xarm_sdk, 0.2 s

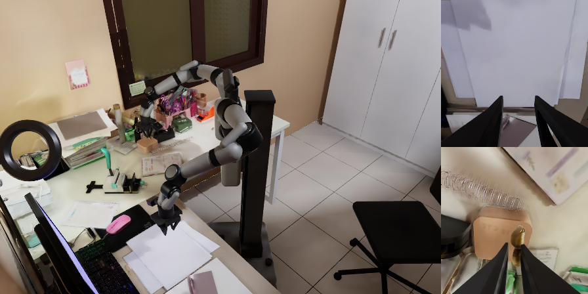R 481 -278 113, 1 0 -100, 60 80 0, 13. L 294 447 140, 0 0 -100, -77 -64 0, 35. Base. Camera 126 1309 1111, -3 -82 -56, -100 4 0
right.set_servo_cartesian([481.0, -277.8, 113.2, 180.0, 0.3, 143.1])
right.set_gripper_position(127)
left.set_servo_cartesian([293.7, 447.1, 139.9, 179.9, -0.2, -50.4])
left.set_gripper_position(328)
base.move(0.0, 0.0, 0.0)

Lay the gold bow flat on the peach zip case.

right.set_servo_cartesian([490.2, -307.6, 101.4, 180.2, 0.9, 138.6])
right.set_gripper_position(90)
left.set_servo_cartesian([293.7, 447.1, 139.9, 180.0, -0.2, -50.4])
left.set_gripper_position(339)
base.move(-0.1, 0.0, 0.0)
